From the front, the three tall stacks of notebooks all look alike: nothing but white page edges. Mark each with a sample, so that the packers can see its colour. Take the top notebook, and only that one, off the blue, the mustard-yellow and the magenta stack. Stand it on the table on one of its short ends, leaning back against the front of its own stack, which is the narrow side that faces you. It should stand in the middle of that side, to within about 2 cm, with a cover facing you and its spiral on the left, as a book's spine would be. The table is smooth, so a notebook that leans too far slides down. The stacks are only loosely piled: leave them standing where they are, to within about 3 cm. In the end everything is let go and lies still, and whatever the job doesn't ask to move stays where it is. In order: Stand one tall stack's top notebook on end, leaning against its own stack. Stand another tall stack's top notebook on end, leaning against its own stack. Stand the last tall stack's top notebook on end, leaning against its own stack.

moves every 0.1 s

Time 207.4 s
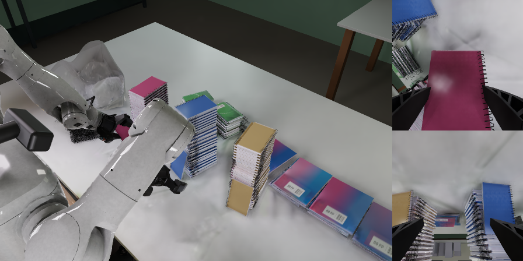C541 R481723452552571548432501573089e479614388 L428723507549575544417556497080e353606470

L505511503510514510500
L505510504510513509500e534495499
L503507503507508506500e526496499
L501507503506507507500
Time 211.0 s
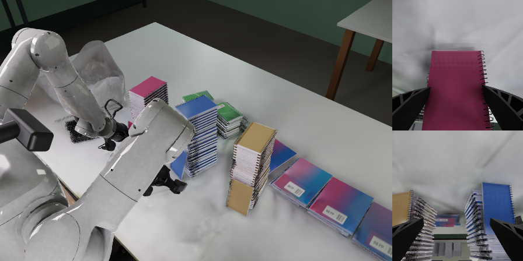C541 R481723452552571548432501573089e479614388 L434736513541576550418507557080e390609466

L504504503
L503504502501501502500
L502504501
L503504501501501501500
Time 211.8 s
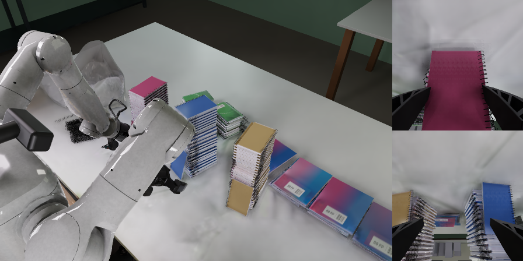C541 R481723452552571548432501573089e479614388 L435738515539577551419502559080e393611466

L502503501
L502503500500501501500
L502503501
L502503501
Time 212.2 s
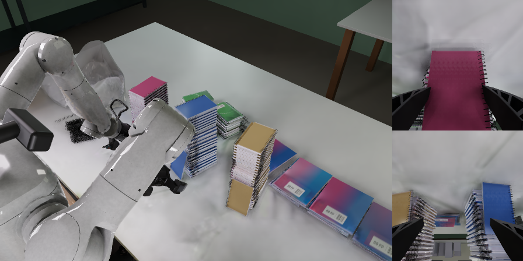C541 R481723452552571548432501573089e479614388 L436738516539577551420501560080e394612466

L502504500500501501500
L502504500
L502504500
L501502500500500500514
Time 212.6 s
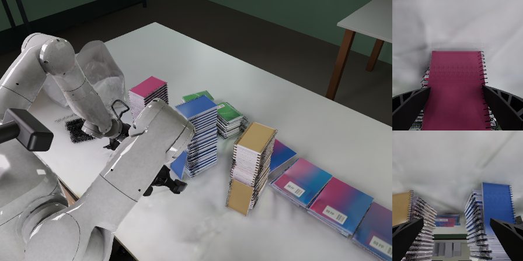C541 R481723452552571548432501573089e479614388 L437739517539577551420500560082e395613466

L501501499500500500510
L501501499500500500507
hold
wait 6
L496498495
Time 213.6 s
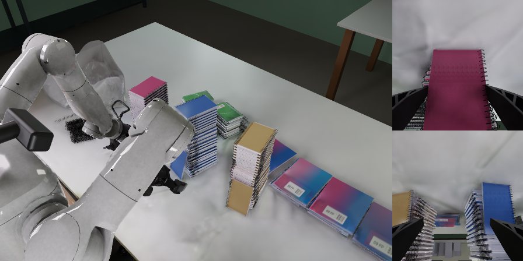C541 R481723452552571548432501573089e479614388 L437740516539577551420500560089e395613466

L493495491
L494496494
L491490491501500499500
L486483483
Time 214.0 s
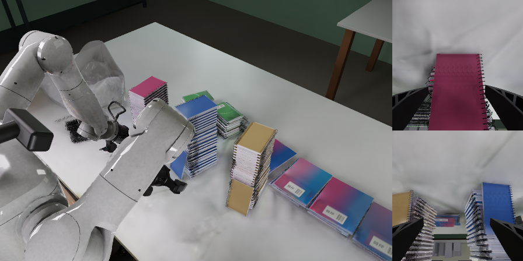C541 R481723452552571548432501573089e479614388 L433737512539576551420500560089e394609464

L482475477502500499500
L482469478503500498500
L484471480502500498500
L487474485502500498500
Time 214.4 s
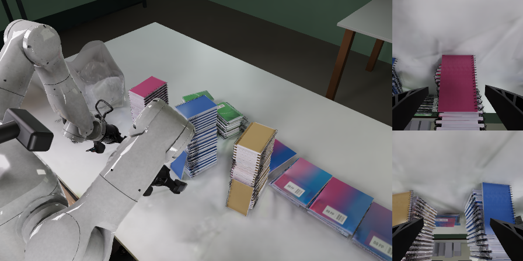C541 R481723452552571548432501573089e479614388 L427727503541574553420501560089e390600460

L493485492e499487489
L497494498e503495494
hold
hold
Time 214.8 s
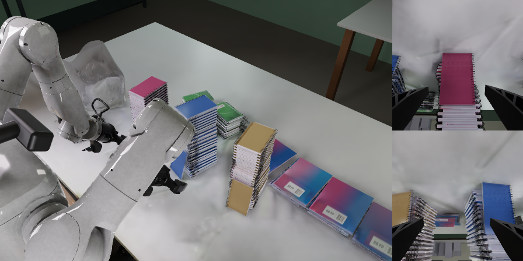C541 R481723452552571548432501573089e479614388 L425724502541573554420500560089e390598458

hold
hold
hold
hold
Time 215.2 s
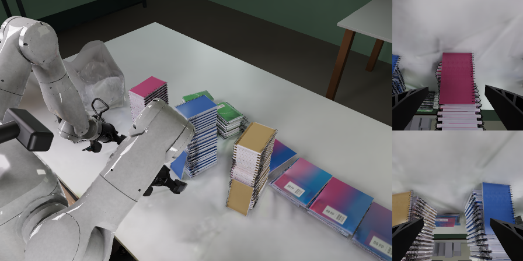C541 R481723452552571548432501573089e479614388 L425724502542573554420501560089e390597458

hold
hold
hold
hold
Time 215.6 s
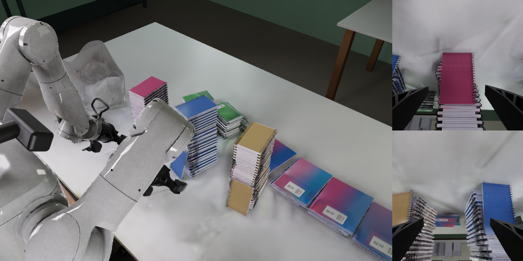C541 R481723452552571548432501573089e479614388 L425724502542573554420501560089e390597458

hold
hold
hold
hold
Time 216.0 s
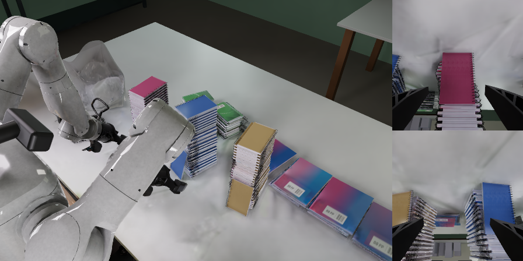C541 R481723452552571548432501573089e479614388 L425724502542573554420501560089e390597458

done
